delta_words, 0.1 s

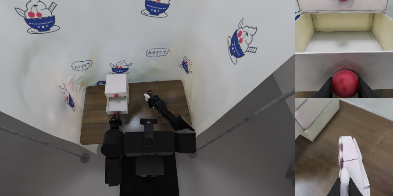R 10 1169 602, -44 68 59, 82 3 57, 9. L -268 1269 508, -3 20 98, 100 1 3, 28. Camera 1384, 0 88 47, 100 0 0

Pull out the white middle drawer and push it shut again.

R left 28 up 36 away 3 tipaway 3 ccw 9 close 8 L left 1 down 1 near 8 tipaway 0 close 28
